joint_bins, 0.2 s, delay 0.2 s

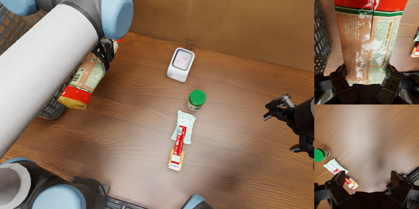R joints -204 -117 116 -89 -90 19, 325 -246 325, -3 1 -100, -67 -74 1, 85. L joints -190 -92 100 -78 -96 -7, 397 290 299, -35 -4 -93, -2 -100 5, 70. Camera 141 24 820, 33 9 -94, 26 -97 0

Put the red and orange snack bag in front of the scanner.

128 128 128 128 128 128 255 111 130 145 106 125 110 89
